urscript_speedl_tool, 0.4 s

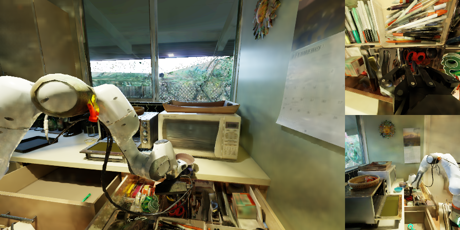R 37 562 572, 26 97 3, -95 25 20, 20. Camera 689, 0 19 98, 100 0 0

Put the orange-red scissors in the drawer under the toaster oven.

speedl(in_tool([0.001, -0.003, 0.004, 0.01, 0.01, 0.01]), a=5)
rq_move(196)
